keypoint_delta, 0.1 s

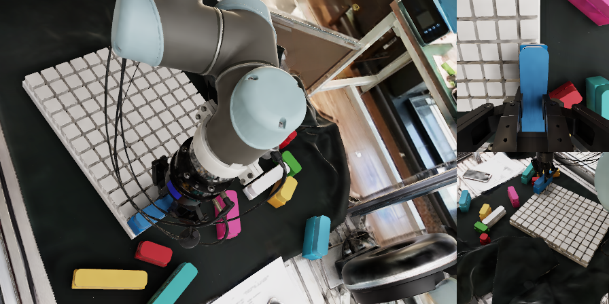R 175 666 207, -1 100 -1, 64 0 -77, 24. Camera 768, 37 83 42, 91 -41 0

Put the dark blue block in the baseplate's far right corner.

R501503500514501483484501519
